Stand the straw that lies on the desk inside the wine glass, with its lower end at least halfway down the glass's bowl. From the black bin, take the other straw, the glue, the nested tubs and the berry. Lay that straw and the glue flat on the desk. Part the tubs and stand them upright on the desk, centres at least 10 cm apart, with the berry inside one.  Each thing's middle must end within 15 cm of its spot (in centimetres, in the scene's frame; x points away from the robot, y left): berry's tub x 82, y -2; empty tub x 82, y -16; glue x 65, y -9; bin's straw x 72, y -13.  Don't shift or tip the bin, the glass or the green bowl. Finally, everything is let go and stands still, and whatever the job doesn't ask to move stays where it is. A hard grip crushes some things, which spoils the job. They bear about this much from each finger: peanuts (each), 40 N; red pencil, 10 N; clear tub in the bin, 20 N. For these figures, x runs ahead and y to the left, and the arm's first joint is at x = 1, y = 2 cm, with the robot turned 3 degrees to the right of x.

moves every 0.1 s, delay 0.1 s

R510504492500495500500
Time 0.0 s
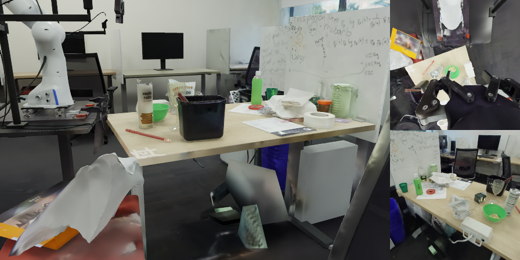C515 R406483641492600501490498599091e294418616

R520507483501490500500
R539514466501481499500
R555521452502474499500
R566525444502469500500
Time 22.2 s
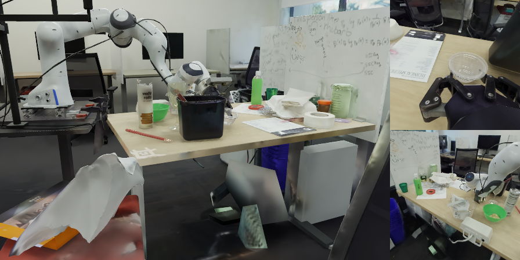C515 R534588597542564436420494441074e407486645

R507506499
R506505499
R504505500
R502503501
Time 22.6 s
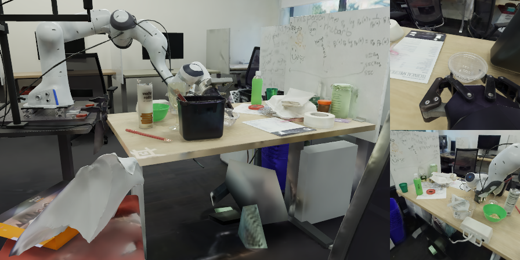C515 R536589596544564437420496440074e408487644

R501502503
R500500503
R499499502
hold
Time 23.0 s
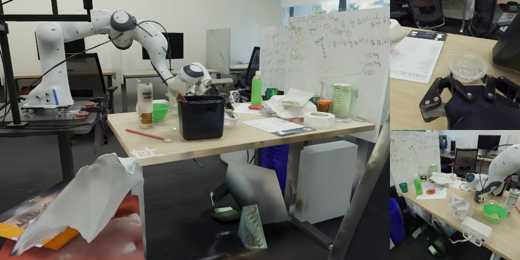C515 R536589597544564438420497440074e408488643

R498499499
R498499499
R498499499
R498499500
R498499500
R498499500
R498499500
R498499500
R498499500
R498499500
R498499499
R498499499
R498499499500500500517
R498499499500500500517
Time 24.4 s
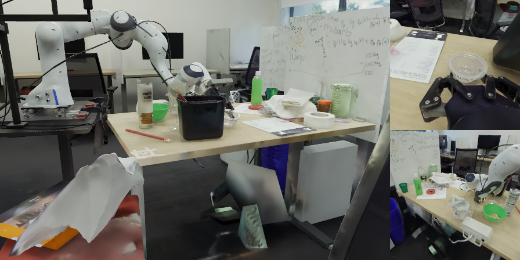C515 R536590597544564438420496440077e408488643

R498499500500500500514
R499499500500500500505
hold
hold
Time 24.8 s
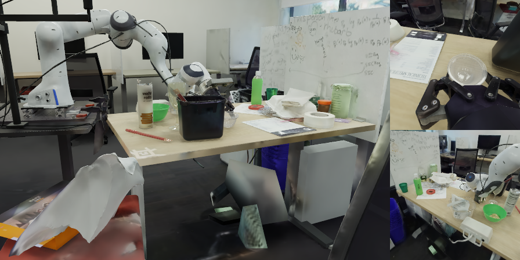C515 R536589596544564437420496440091e408487643

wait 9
R497495504
R494491509
R488482518
R483474525
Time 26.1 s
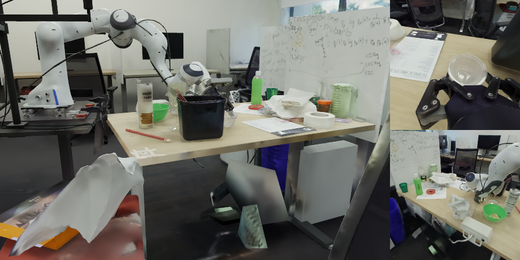C515 R535588599544564438420496440091e407484645

R480466526504501502500
R479462524508503505500
R481459514521506512500
R482459505532509520500
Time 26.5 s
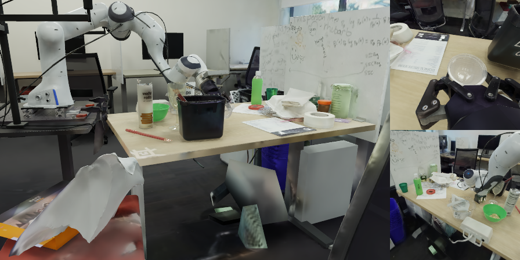C515 R531579607541569441419498442091e405473645

R486467489541509524460
R491473474545508524460
R496487465543507521460
R499503463539506519460
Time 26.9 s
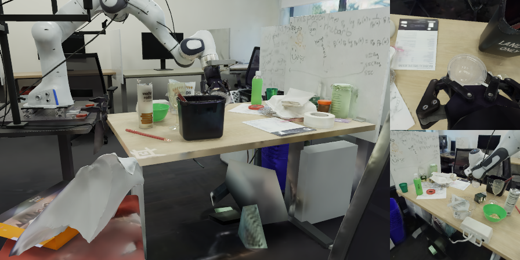C515 R525568602515594470412499452090e405462627

R502515473531504514460
R508521483525502510490
R512522496516500505490
R514519503510499502490
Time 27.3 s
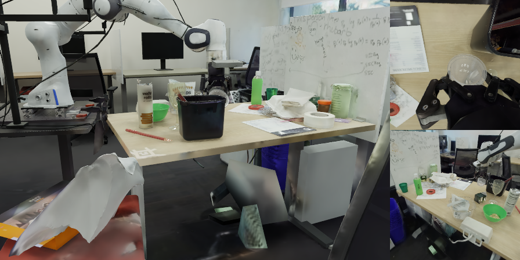C515 R522569592500600495410498457090e406468611

R513514506506498500490
R511510506505498500490
R509507503504498500490
R507506501504498500490
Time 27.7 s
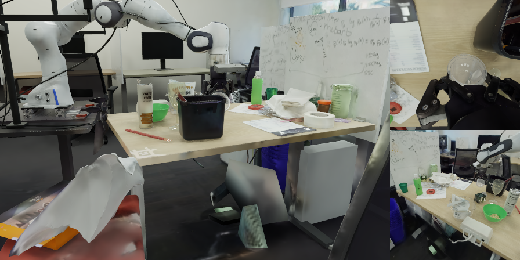C515 R523571594499600498410498457090e408474610

R508504499503499499490
R510500497
R510494495
R509490495
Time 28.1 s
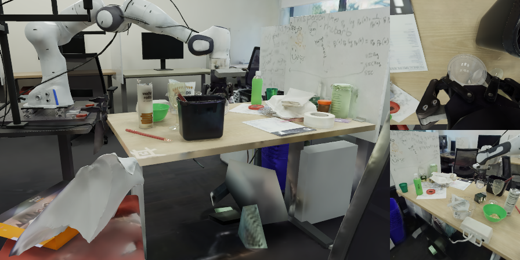C515 R524575595498600501410499456090e409478610

R506490497
R503493499
R500498500
hold
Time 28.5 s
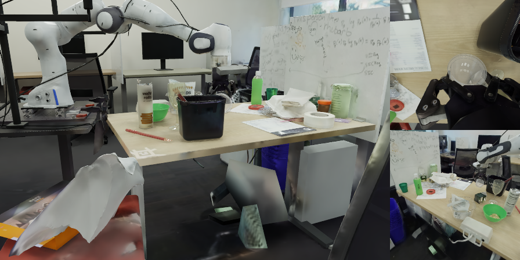C515 R526572594500600501410500456090e409479609

R498502500
R498501500
R498501500
hold
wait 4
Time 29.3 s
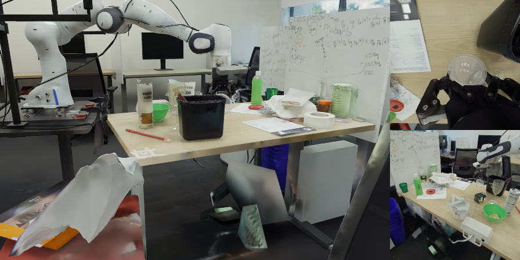C515 R525572594500600501410500456090e409479609

hold
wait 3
R504500501493498496490
R507502501486496492490
R509504502479495489490
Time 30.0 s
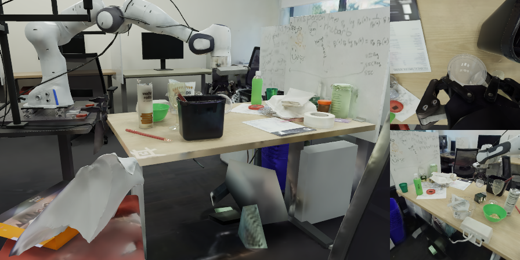C515 R527573593503600497411502455090e409477612

R506503504476495489490
R504502505476496489490
R503502503476496488490
R504502501476495488490
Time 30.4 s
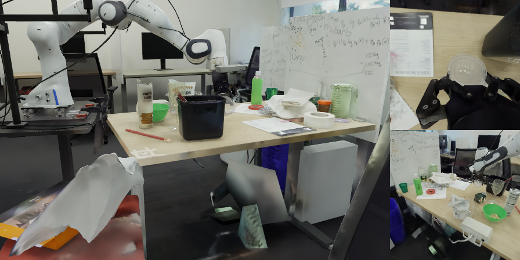C515 R531575595517595473414501449090e408472620

R505502501477495488490
R505503502477495487490
R507504504477495487490
R507507505477495487490
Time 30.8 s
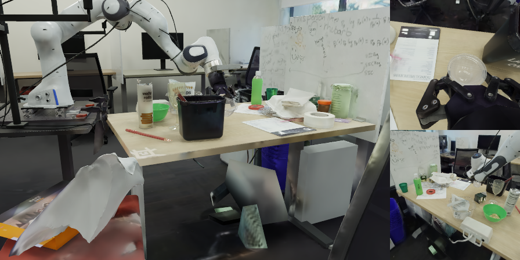C515 R533575594530583452416499445090e407471631

R509510506477494487490
R511519506481494488490
R513526506485494490490
R512524505490496493490
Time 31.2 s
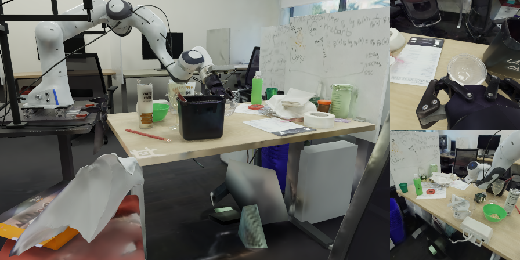C515 R534576595540568438418496442090e407475641

R511525504494497496490
R512522504497497497490
R512521504498497497490
R511520504499497497490
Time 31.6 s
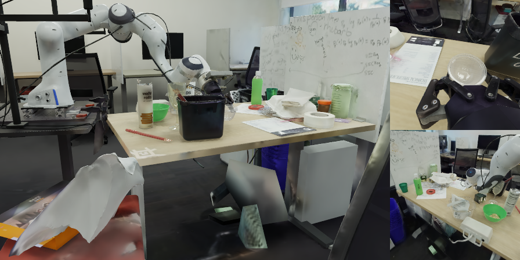C515 R534581594542564436419495442090e407481645

R511521505499497498490
R510519505500497498490
R510519505500498498490
R510520505500498498490
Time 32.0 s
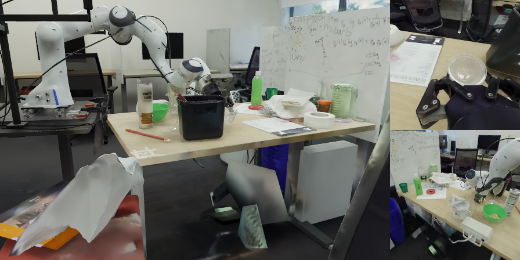C515 R534584594542564436419495442090e407483644

R509519505500498498490
R509518505
R508515504
R509513504
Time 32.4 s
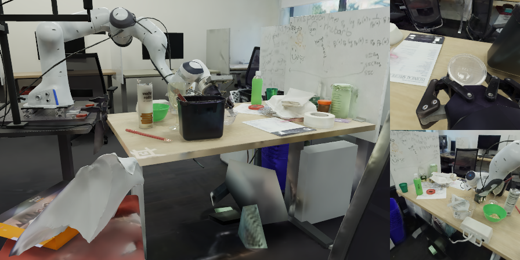C515 R535586595542564436419495442090e407485644

R508511504
R508511504
R508511505
R507511505
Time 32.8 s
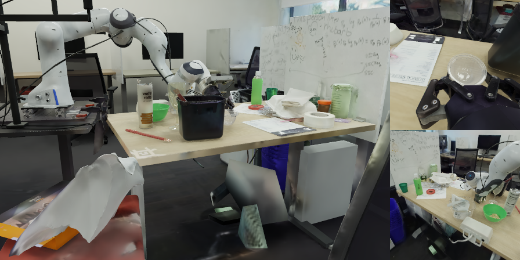C515 R535587595543563436419495441090e408486644

R506509504
R504505503
R503501501
R501499501
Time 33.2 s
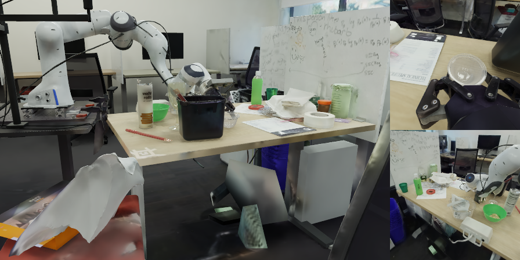C515 R537589595545563436420496440090e408489642

hold
R498499501
R498499501
R498499500
R498499500
R498499500
R498499500
R498499500
R498499500
R498499500
R498499500
R498499500
R498499500
R498499500
R498499500500500500514
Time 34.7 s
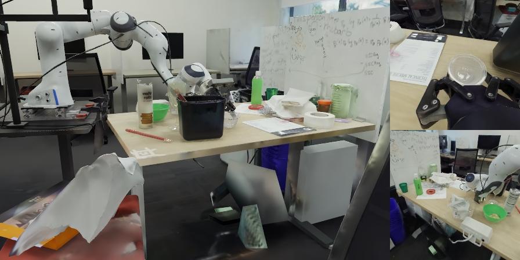C515 R537589596545563437420497440090e408489642

R498499500
R498499500
R499499500
hold
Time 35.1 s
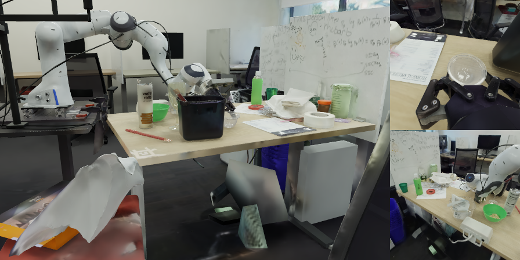C515 R537589596544563436420496440091e408489642

hold
hold
hold
hold
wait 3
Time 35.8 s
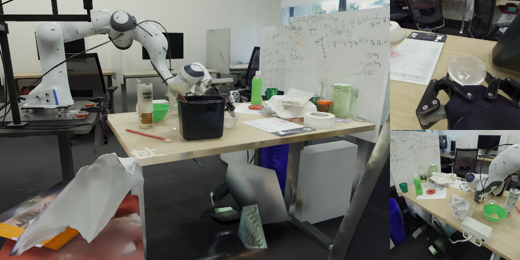C515 R537589596545563437420497440091e408488643

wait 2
R499502502
R498503504
R496504506
R495503507
R495502507
R494501507
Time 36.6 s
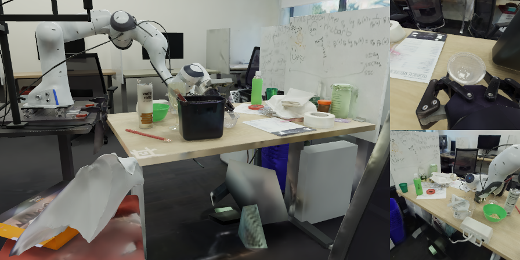C515 R536590598545563437420497440091e408488644

R494500507
R494500506
R495499504
R496499502
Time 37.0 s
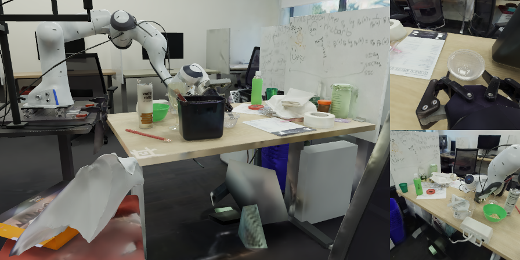C515 R534590600545563437420497440091e407488646

R498499500
R498499500
hold
hold
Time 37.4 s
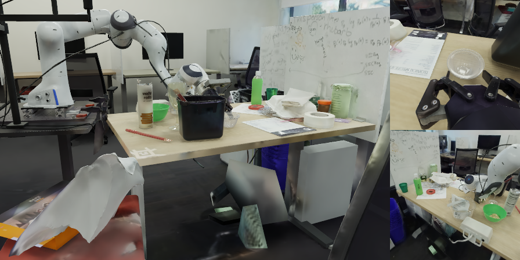C515 R534590600545563436420497440091e407487646

hold
hold
hold
hold
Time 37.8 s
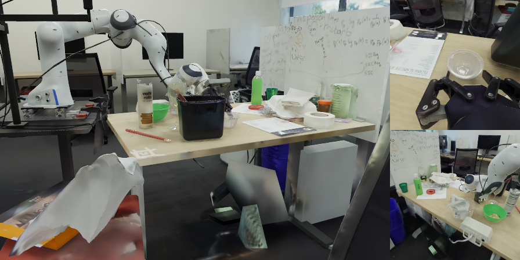C515 R534590600545563436420497440091e407486647

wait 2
R497495504
R494490509
R490477516504501502500
R486466520507502504500
R485454515521505512500
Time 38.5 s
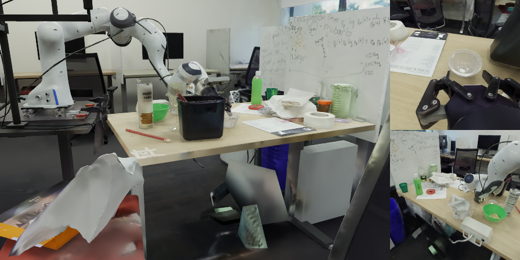C515 R533586603545564438420499440091e406480645

R485447509532508520500
R486454492542509525460
R490461478546508526460
R493480468544507523460
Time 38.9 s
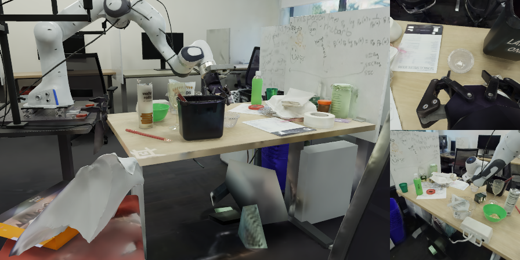C515 R528572604523589460413500450078e406467632

R496500466540506520460
R500514476532504516460
R505522486526502512468
R510522498517500506478
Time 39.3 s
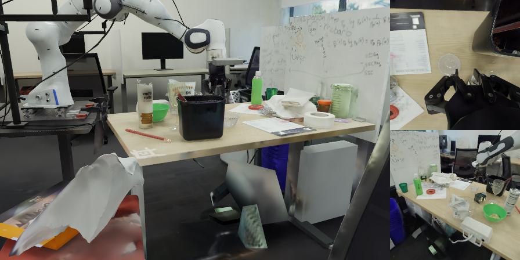C515 R523567592502600491410498457039e406468613

R512520504511499502488
R511515507507498501500
R509509507505497500500
R507505505504497500500
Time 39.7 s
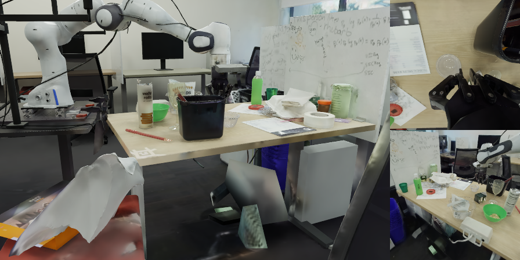C515 R525571592500600496409498458027e408477609

R505505503504498500500
R506503501503498500500
R509498498
R511492496501500497500
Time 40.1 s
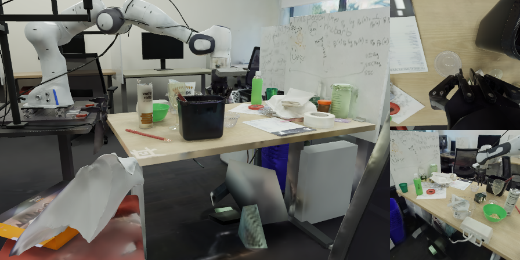C515 R524575594497600500410497456027e409480609

R511488496500500497500
R507489496
R503492497
R500497499
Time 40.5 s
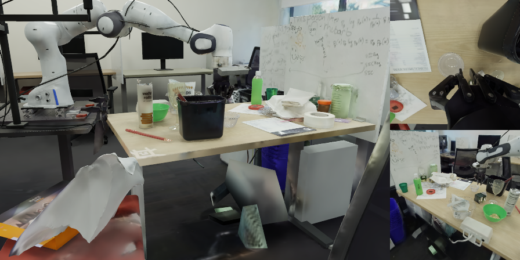C515 R527572593500600500410500456027e409483609

hold
R498502500
R498502500
R498501500
hold
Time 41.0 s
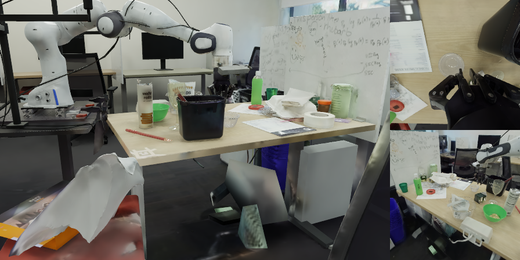C515 R527572593500600500410500456027e409483609

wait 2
R499507499
R500512498
R501516498
R502513498
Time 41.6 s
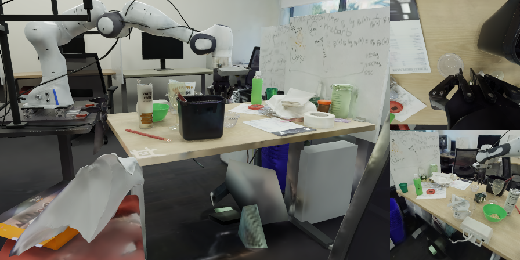C515 R526574593498600500410499456027e409484609

R505511498
R507509498
R508509498e501513500
R508507498
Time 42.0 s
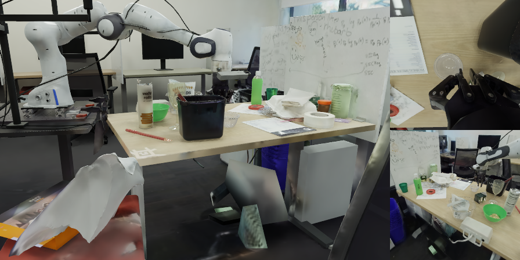C515 R525578593497600500410498456027e410486609

R508508498
R509508498500500497500
R509508499500500497500
R509506499500500497500
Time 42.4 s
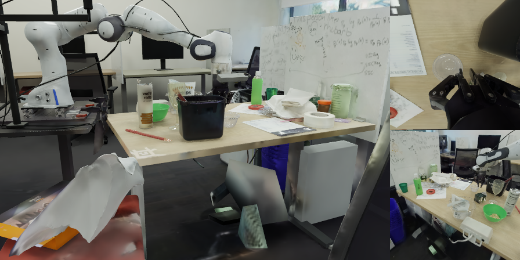C515 R525580593497600501410498456027e410488609

R509503499499500497500
R509501499499500497500
R509500499499500497500
R509500499499500497500
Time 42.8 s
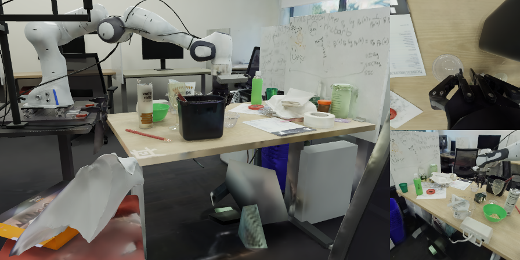C515 R525581592498600500410498456027e410489609

R507501499
R505502500
R503501500
hold
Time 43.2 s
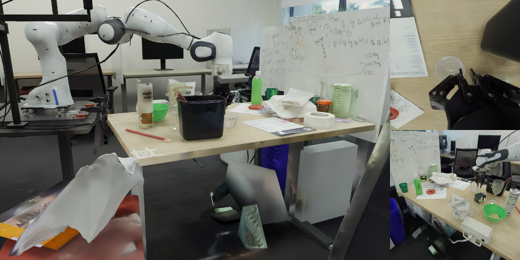C515 R527581592500600500410500456027e410490609

hold
hold
hold
hold
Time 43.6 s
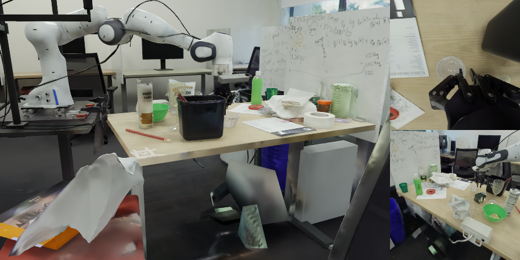C515 R527581592500600500410500456027e410491609

hold
R498500500501500500482
R498500500501500500482
R498500500501500500486
R498500500501500500495
